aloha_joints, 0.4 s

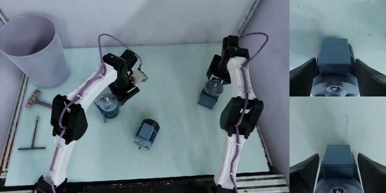R joints -6 142 136 -65 6 18, 525 -363 83, 33 -14 -93, -41 -91 0, 64. L joints -29 135 125 -75 2 25, 399 98 87, 7 -9 -99, -80 -60 0, 63. Camera -41 -21 926, 47 0 -88, 4 -100 2
[-0.502, 2.350, 2.189, -1.316, 0.038, 0.435, 0.70, -0.103, 2.475, 2.377, -1.137, 0.108, 0.310, 0.71]

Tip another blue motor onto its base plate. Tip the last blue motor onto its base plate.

[-0.498, 2.365, 2.205, -1.314, 0.048, 0.439, 0.51, -0.104, 2.477, 2.379, -1.138, 0.108, 0.310, 0.53]
